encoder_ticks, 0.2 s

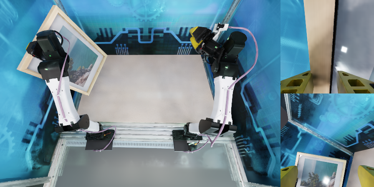R joints -10 76 100 -20 -51 62, 351 -232 552, 75 66 4, 37 -36 -85, 71. L joints 11 81 123 -57 -51 57, 262 485 552, 44 88 -16, 23 -28 -93, 27. Camera -184 0 955, 49 2 -87, 1 -100 -2
1929,2915,3185,1823,1463,2751,71,2171,2969,3449,1395,1464,2702,27

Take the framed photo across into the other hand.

1929,2915,3185,1823,1463,2751,71,2171,3021,3485,1445,1337,2769,0
